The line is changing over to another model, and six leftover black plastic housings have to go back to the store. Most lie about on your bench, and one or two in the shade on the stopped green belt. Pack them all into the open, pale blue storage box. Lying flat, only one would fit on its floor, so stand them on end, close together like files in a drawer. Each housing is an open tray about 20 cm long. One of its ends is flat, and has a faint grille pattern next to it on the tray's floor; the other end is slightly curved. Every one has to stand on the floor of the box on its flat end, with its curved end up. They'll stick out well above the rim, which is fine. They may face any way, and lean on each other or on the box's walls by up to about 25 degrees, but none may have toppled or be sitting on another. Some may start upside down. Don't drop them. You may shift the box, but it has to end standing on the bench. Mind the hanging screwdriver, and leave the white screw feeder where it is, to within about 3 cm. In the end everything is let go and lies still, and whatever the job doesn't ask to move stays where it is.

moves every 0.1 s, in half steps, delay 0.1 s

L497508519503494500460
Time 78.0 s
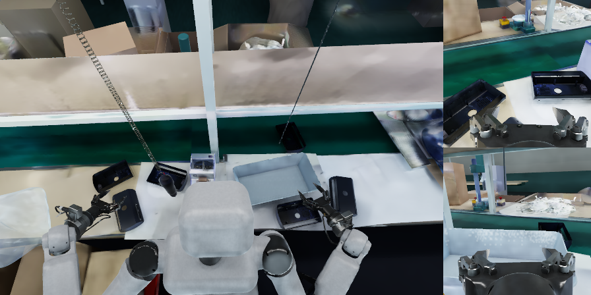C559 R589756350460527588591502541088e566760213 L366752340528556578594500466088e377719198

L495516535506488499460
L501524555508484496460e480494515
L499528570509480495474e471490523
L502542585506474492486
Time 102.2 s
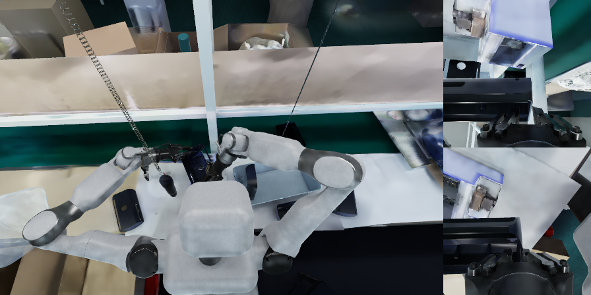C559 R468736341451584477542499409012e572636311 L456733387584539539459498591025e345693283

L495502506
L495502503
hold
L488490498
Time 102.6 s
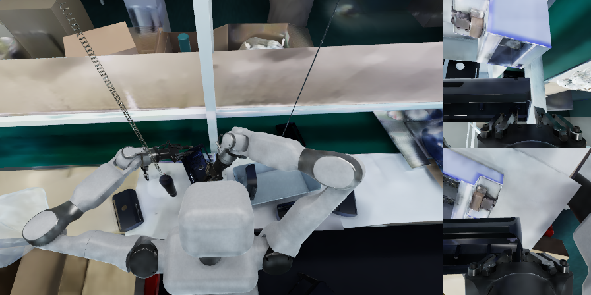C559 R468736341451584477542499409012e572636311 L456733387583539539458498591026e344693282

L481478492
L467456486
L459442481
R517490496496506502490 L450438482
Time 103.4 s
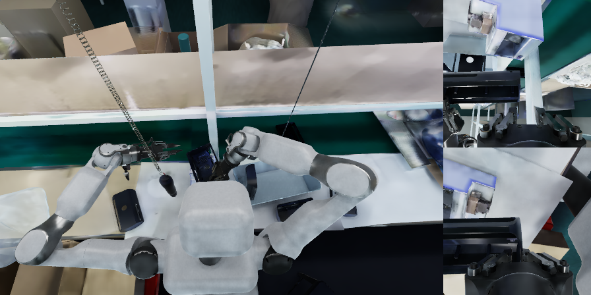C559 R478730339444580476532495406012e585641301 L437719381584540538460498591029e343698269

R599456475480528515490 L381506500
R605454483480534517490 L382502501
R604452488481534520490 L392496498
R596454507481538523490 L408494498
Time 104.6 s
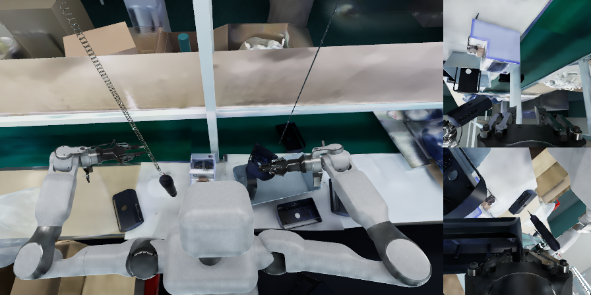C559 R526710351406531513470439426012e611669256 L401719379583539539459499591030e343702262

R549502528456546537490e465438473
R545508522455546538490e463434482
R543514520454544540490
R537518518455544541490
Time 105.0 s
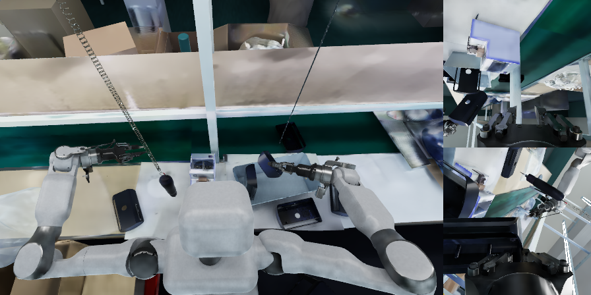C559 R536709358408512538472413460012e605658251 L401719379583539539459498591030e343702262

R534518515455544541490
R524522509459538536490e464446506
R518524507465534533490e466450516
R506532505473528527490
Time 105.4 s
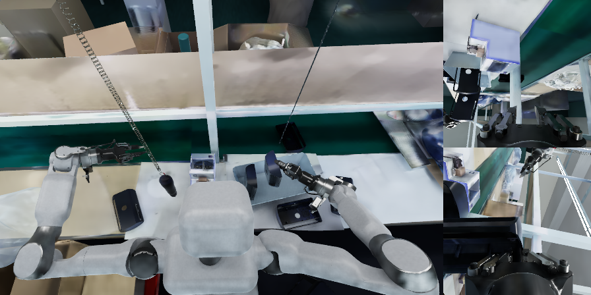C559 R543712363421502562490401491012e600651251 L401719379583539539459498591030e343702262

R497542503476522522490
R488566505487510513490
R481588507493502505490
R481594510
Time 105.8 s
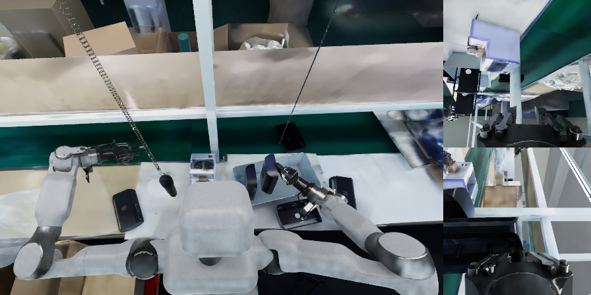C559 R542724364427502569499400501012e603654256 L401719379583539539459498591030e343702262

R485588511
R485574508
R488562505
R489544501
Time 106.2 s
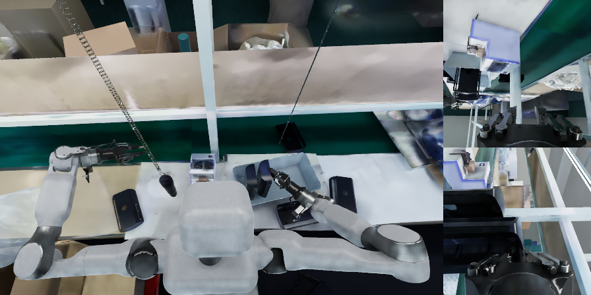C559 R539739367427502569499400502012e611666263 L401719379583539539459498591030e343702262

R491534498
R494516498
R497508497
hold
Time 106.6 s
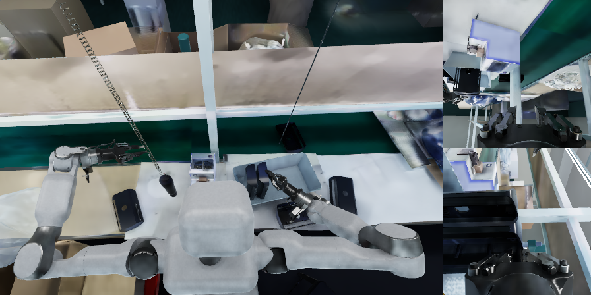C559 R538743367427502569499400502012e613670265 L401719379583539539459498591030e343702262

hold
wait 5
R500500500502500501521
R500500500502500501521
R503500500500500500518
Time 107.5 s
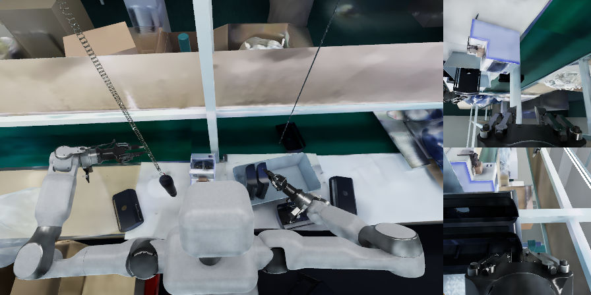C559 R537743366427501569500400502027e613670265 L401719379583539539459498591030e343702262

R503502500500500497505
hold
hold
hold
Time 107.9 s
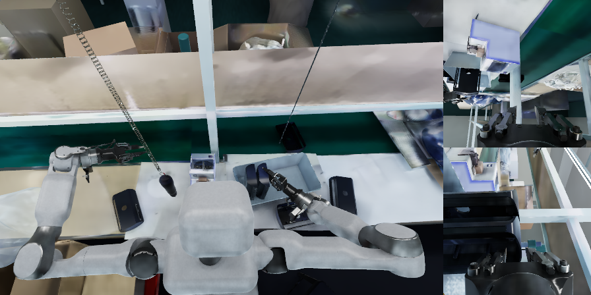C559 R538743366427502569499400502032e613670265 L401719379583539539459498591030e343702262

R515500494
R529500490
R552502481
R566502474
R569508482502500494500
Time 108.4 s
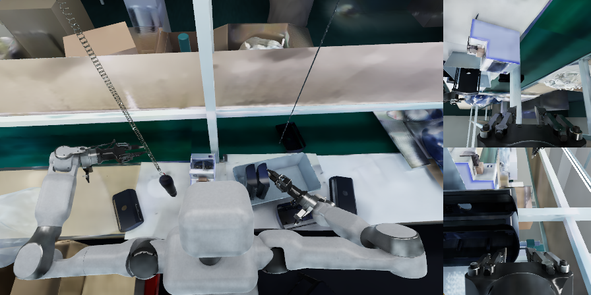C559 R546743363427501568499400502032e612667265 L401719379583539539459498591030e343702262

R562512492506496487500
R548520517512492476490
R542528540516490469490
R537532568521490463492
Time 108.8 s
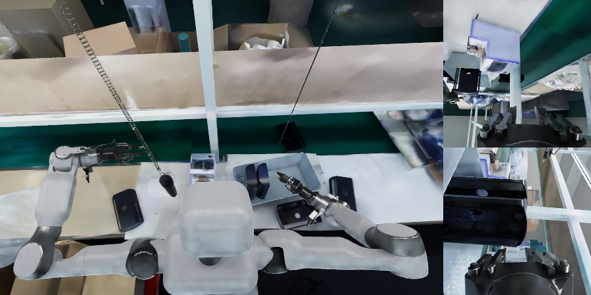C559 R555748364424508564485401494024e612668265 L401719379583539539459498591030e343702262

R541536581522492458500
R550532593523494457500
R557528600522496455500
R569520602519502459500e513542522
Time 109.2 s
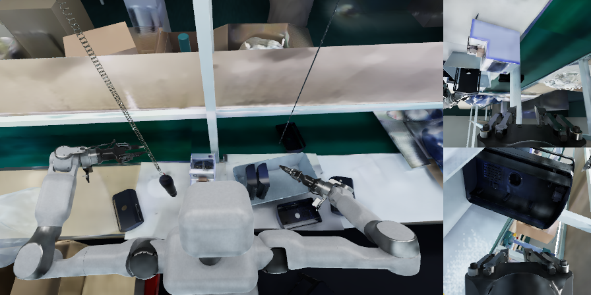C559 R564756381425524562456413480022e616678268 L401719379583539539459498591030e343702262

R576512600516506459500e509538520
R584514596513508459500
R585508594512510463500
R591504594514514465500
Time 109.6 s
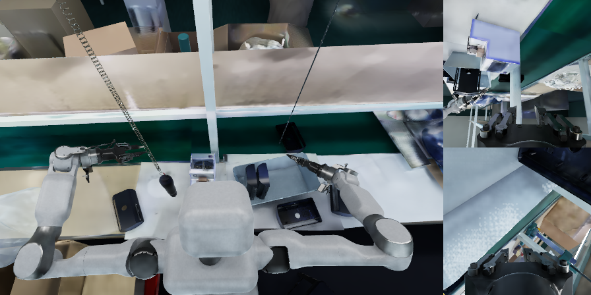C559 R579760400437538568432431475022e618688271 L401719379583539539459498591030e343702262

R591502591514514465500
R589506587512514463500
R589508590514514462500
R579516584514512462500
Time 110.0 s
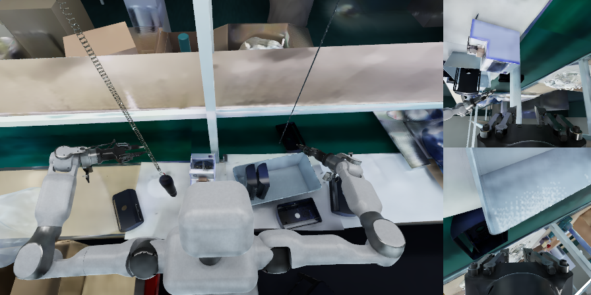C559 R598764417456547576413456477022e619701275 L401719379583539539459498591030e343702262

R568524578515508463500
R548532564514504465500
R536536556513502466500
R521536544509500471500e487560525
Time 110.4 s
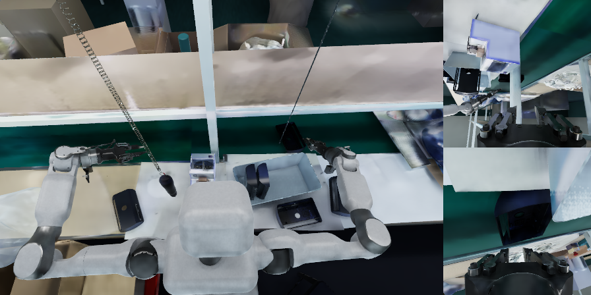C559 R608772430472550582404484477022e618716280 L401719379583539539459498591030e343702262

R514536533508498475500e488552521
R509528523507498482500
R509524518504500485500
R503510513502500491500
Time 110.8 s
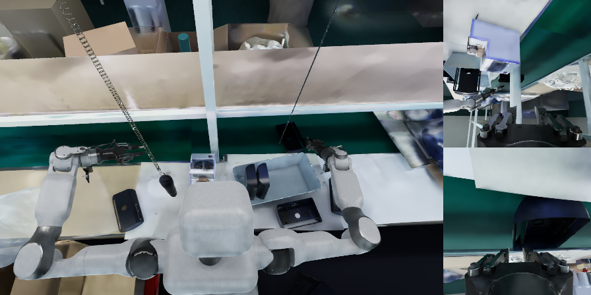C559 R611779435479550584403499476022e616723284 L401719379583539539459498591030e343702262

R498502506
R500496503
hold
hold
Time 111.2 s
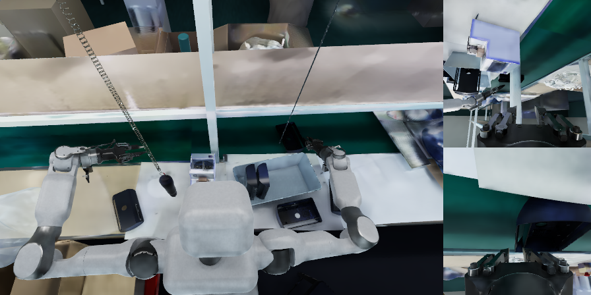C559 R611779436479550584403500476022e615725285 L401719379583539539459498591030e343702262

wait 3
R497510503
R495522506
R494530510500502503500
R496530515
R499528517
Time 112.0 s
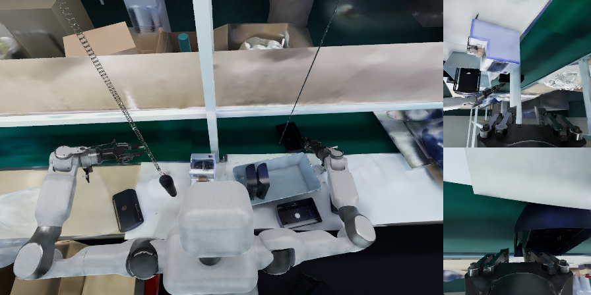C559 R609784438479550584403499476022e614728287 L401719379583539539459498591030e343702262

R499526517
R500520513
R499514510
R501506506501500498479
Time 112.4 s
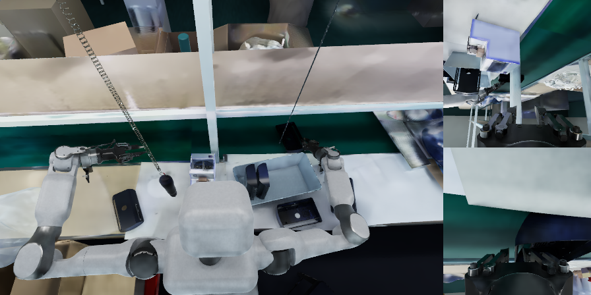C559 R609788441480550584403499477022e612732289 L401719379583539539459498591030e343702262

R499500502501500498479
R500500500500500500487
hold
hold
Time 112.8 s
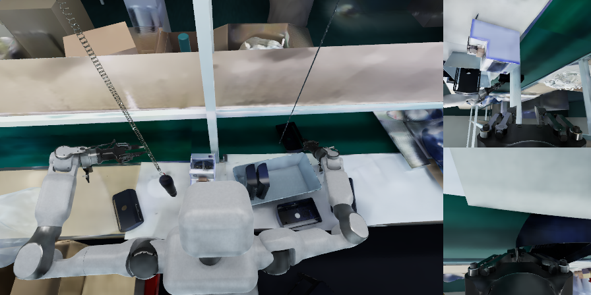C559 R609789441480550584403500477002e612732290 L401719379583539539459498591030e343702262

hold
R500482500
R500466500
R500434497499502502499
R500412497499504504499
R496410489499506507498
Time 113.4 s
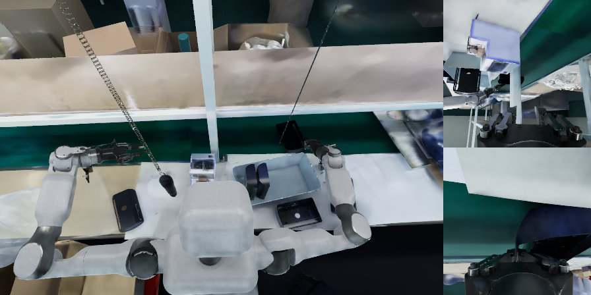C559 R609780440480552583402498478003e614728288 L401719379583539539459498591030e343702262

R490426481497508510498
R490462484498504506498
R493484496
hold
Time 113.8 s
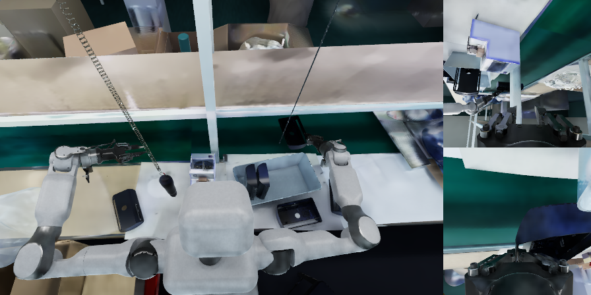C559 R608771437481552583402493482003e616723285 L401719379583539539459498591030e343702262

R500496500
R500496500
R502494501
R502494501
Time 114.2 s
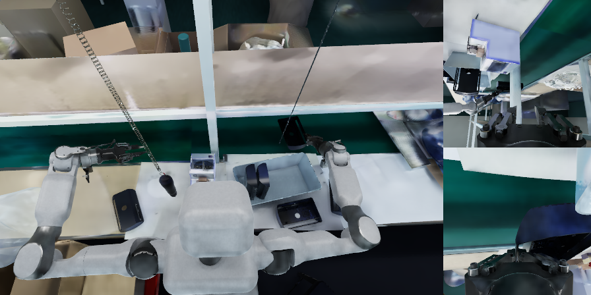C559 R608771437481552583402493482003e616723285 L401719379583539539459498591030e343702262

R502494501
R500496500
hold
hold
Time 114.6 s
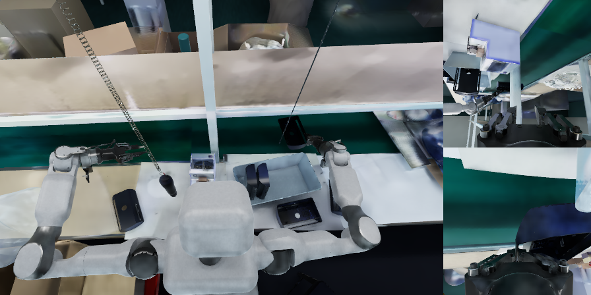C559 R608770437481552583402493482003e616722284 L401719379583539539459498591030e343702262

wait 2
R491486490496506505498
R482470477494510508498
R467448465491512511498
R459442453488516514498
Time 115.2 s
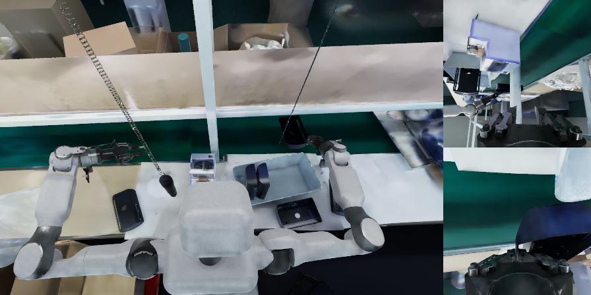C559 R606765433484555582401486490003e618715280 L401719379583539539459498591030e343702262

R451434443487518518498
R450434438486518523498
R460438430487520531498
R471446426486522538498
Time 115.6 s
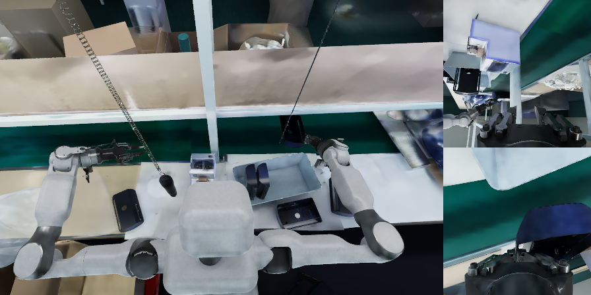C559 R597750422485558580406467507003e618694272 L401719379583539539459498591030e343702262

R484466416483524543498
R485472412483526551498
R482474409480530549498
R476476410473530545498
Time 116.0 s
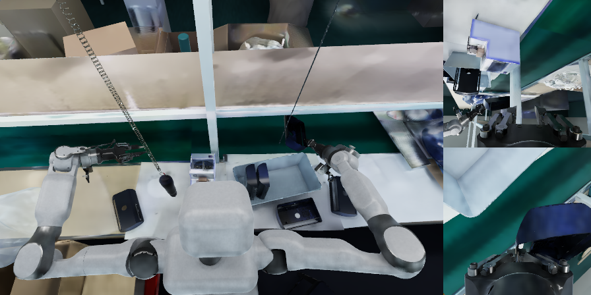C559 R595743404480562576427439531003e612670261 L401719379583539539459498591030e343702262

R461478410468528541498
R458476410466528537498e448422459
R449478408462526533498e443420468
R451478409459524531498
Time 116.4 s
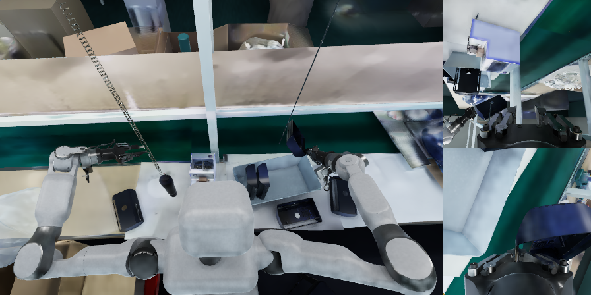C559 R587738386476573563456433560003e603655252 L401719379583539539459498591030e343702262

R445478413457522529498
R447478417457522527498
R444480417456522528498
R446482418454522527498e466468497
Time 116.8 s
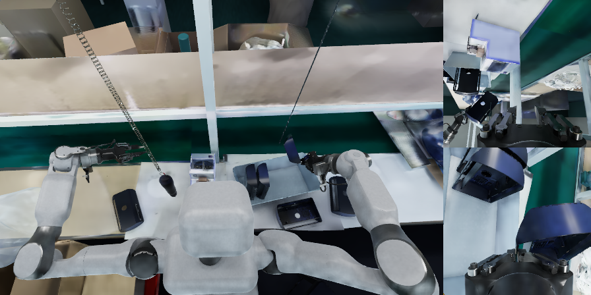C559 R575734368467584543482450584003e592642250 L401719379583539539459498591030e343702262

R447486422453522526498e477478502
R447484430456522528498
R457490439458520525498
R463496448460518524498
